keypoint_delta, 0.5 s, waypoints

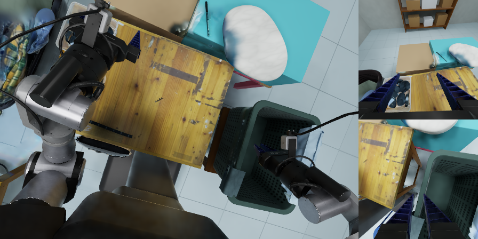R 410 710 -173, -15 91 38, 99 17 -1, 28. L -71 581 197, 37 54 75, 90 1 -44, 103. Camera 845, 15 98 -10, 99 -15 0

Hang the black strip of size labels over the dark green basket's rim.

R337533524441469494438472542
